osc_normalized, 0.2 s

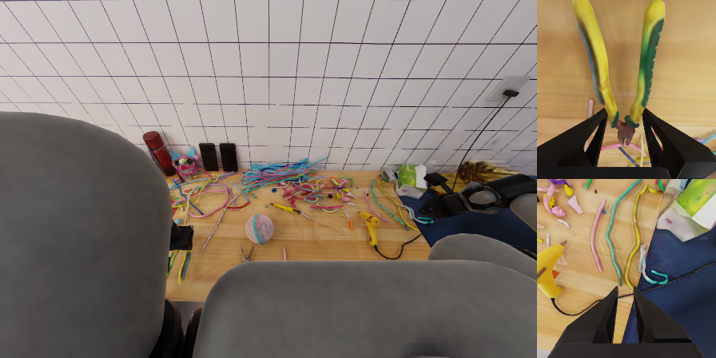R 413 -500 108, 37 9 -92, 24 -97 0, 23. L 313 365 39, 1 0 -100, -1 100 0, 52. Base. Camera 63 60 631, 70 0 -71, 0 -100 -1

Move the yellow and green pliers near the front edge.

[0.000, 0.000, 0.000, 0.000, 0.000, 0.000, 0.46, -0.003, 0.020, -0.032, 0.009, -0.001, 0.005, 0.73, 0.000, 0.000, 0.000]
